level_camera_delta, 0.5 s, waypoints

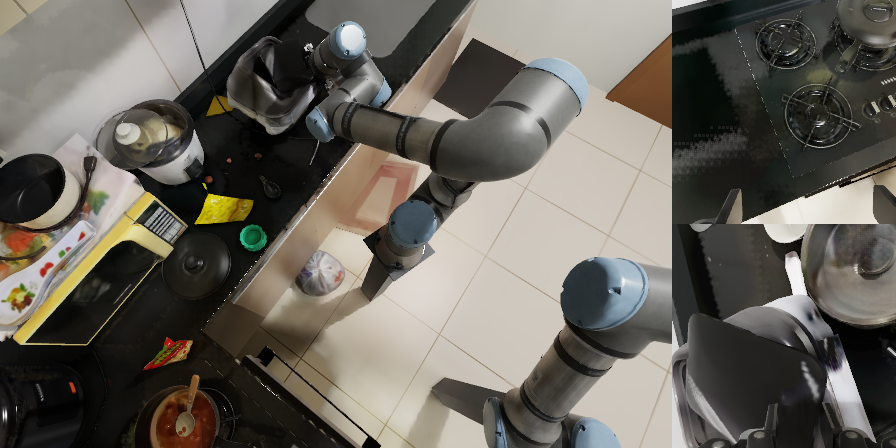R -77 853 775, -34 83 45, 49 56 -66, 32. L 262 669 -449, -41 89 -22, -56 -5 83, 88. Camera 1072, 0 94 33, 100 0 0

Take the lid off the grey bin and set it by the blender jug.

R539490491517496514499
